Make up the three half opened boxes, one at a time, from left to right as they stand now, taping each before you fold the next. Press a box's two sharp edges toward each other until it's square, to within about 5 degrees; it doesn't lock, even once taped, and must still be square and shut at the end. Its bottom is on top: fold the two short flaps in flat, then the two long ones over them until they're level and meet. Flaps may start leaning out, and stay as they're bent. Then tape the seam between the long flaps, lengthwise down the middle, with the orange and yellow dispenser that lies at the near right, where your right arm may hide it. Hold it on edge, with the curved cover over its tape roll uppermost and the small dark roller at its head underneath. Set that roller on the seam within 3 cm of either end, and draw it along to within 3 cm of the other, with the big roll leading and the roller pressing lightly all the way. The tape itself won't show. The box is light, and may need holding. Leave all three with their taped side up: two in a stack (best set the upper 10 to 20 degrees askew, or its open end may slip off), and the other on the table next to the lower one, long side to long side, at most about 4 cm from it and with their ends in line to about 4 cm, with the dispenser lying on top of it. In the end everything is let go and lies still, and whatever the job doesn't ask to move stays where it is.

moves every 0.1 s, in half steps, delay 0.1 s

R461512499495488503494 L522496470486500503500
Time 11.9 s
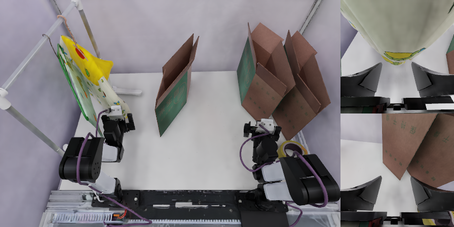C558 R595707368525501597595480476085 L431718385492524597600502508085

R423522498492478508494 L541492441473502508500
R388526496488466511489 L565448435478506509494
R379522492489464513493 L570412440488510509494
R382516489491466513489 L558400457488508509492
R380512488491468513494 L549390472488508509500
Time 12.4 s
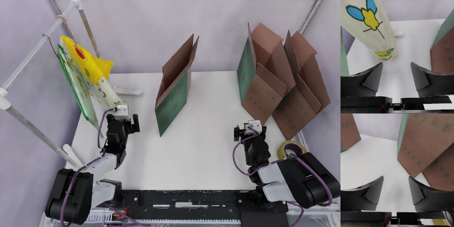C558 R577711367505508600598481496073 L442705377498525597600506500079

R380506489491468514490 L541384484486508510493
R378500490491468514494 L536380489486510510495
R378500488491470514490 L537380493484512510493
R377500484489468513493 L538378497484514510500
R376502480489470513490 L549380501484518510494
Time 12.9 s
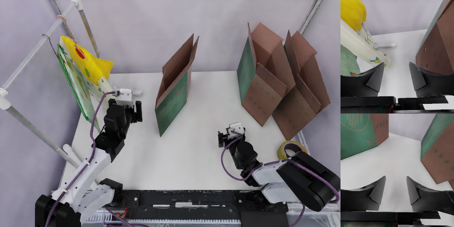C558 R550713362477515596596487525057 L453673377507525596599508491069

R379500477488470511494 L557386505482520512500
R377498474488470511490 L572396508482526512493
R378496472488472511493 L582398509482530512495
R387490474490476511491 L597410512482534512492
R395490474490478511495 L610420515482536512495
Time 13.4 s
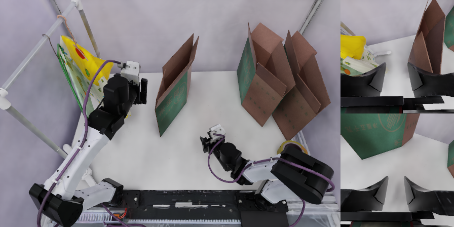C558 R527714356455520587588494546045 L466648382518531593597511477060

R424490481492484508495 L624444520481538517493
R444490489496490507500 L631464524482538521495
R466492496498496507500 L634496534481536525492
R477494499497498505500 L631520541482532527495
R484490502499498506500 L610542540482526527494
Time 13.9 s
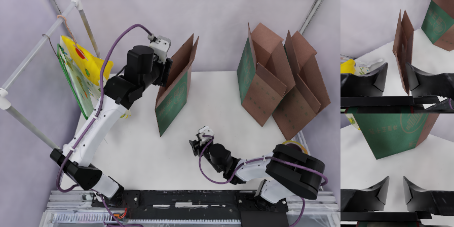C558 R518714353449522583585497553040 L489640390533540585589516458051

R486484503499500506500 L591554538484520527500
R486484503502500508500 L563544524488516519500
R486484503502500508500 L545524516495512514500
R486484503502500508500 L526502504499508506500
R490486502 L516484496502506501500
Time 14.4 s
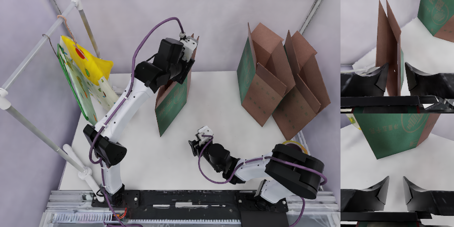C558 R517714353449522583585498553040 L504651398534554577582523448047

R495492503 L511480493504506499500
R499496502 L511484493504504499500
L511488493
L511488493
L509488496
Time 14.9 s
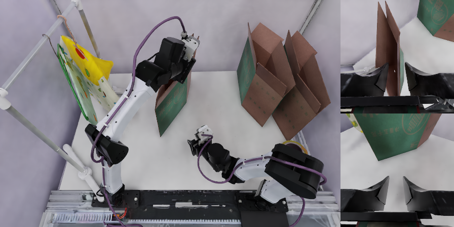C558 R516713353448521583585499553040 L505650398535554577581524447047

L506488499
L502492501
hold
L500506500
L500508500
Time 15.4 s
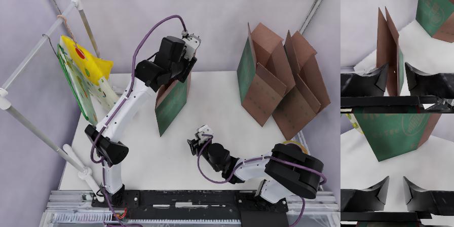C558 R516712354448520583585500553040 L506648397536552578581524446047

L500506500
L500506500
L500506500
L500506500
L500506500
L500506500
L500506500
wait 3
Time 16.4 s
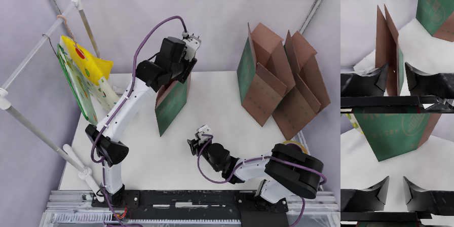C558 R516712354448520583585500553040 L506649397536553577581524446047

hold
L500496500
L500496500
L508504517504500499500
L514514534508500500500
L519528547509500504500
L521540555510500506500
L519546555508500506500
L514548550506500507500
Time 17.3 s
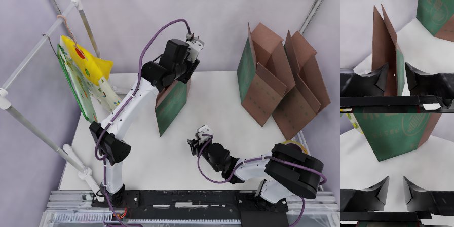C558 R516712354448520583585500553040 L509654401536553577579527445047

L507526537505498503500
L501508529506498501500
L498494519506496499460
L495488515506496499460
L495488514506496499466
